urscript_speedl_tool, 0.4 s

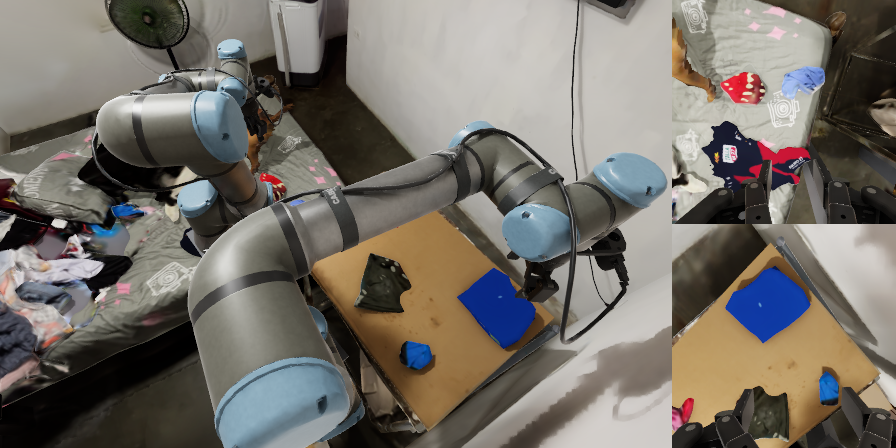R 374 620 290, 1 100 1, -11 1 -99, 82. L -276 790 911, 4 100 4, 73 -1 -68, 42. Camera 939, 0 83 56, 100 -1 0

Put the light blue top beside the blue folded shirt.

speedl(in_tool([0.150, -0.107, -0.185, 0.00, 0.00, 0.00]), a=5) # right
rq_move(13) # right
speedl(in_tool([-0.018, -0.034, 0.065, 0.03, -0.11, -0.02]), a=5) # left
rq_move(149) # left
